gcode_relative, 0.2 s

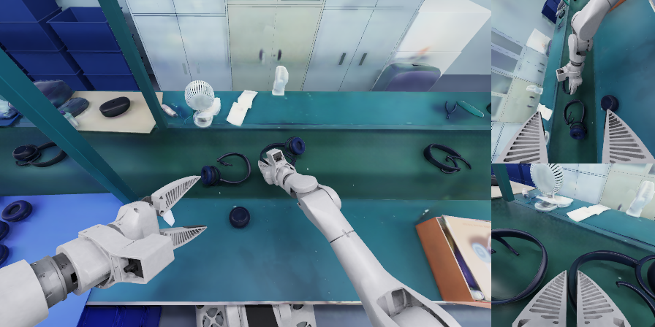R 563 -145 45, 80 12 -59, 23 -97 11, 15. L 291 109 321, 53 -63 -57, -69 8 -72, 110. Base. Camera 80 44 744, 57 -13 -81, -22 -98 0

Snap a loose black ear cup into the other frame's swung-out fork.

T1 G91 G1 X3.0 Y0.1 Z-8.8 A0.2 B0.0 C-0.1 S0.0
T2 G91 G1 X0.0 Y0.0 Z0.0 A0.0 B0.0 C0.0 S111.9
